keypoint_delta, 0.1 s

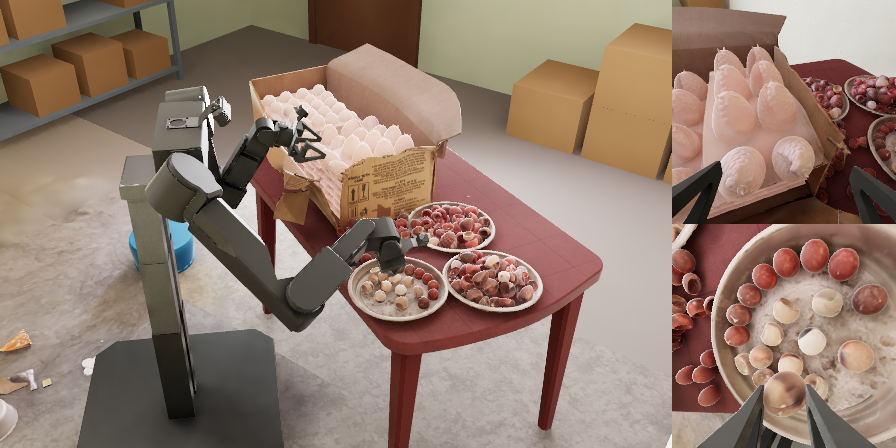R 146 1120 1433, 16 91 38, 24 33 -91, 31. L -48 953 1791, 92 37 13, 14 1 -99, 99. Camera 1217, 0 56 83, 100 0 0

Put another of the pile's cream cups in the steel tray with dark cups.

R494506467499505493497500502
